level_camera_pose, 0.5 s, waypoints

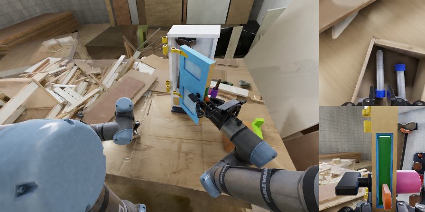R 136 434 425, -45 0 89, 89 0 45, 25. L -259 702 424, -20 97 12, 84 10 53, 21. Camera 734, -8 74 67, 99 10 0
R534608356455500589589500545025 L435676356480597512584510553021

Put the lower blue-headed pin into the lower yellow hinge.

R534608356455500589589500545000 L435677356480597512584510553022
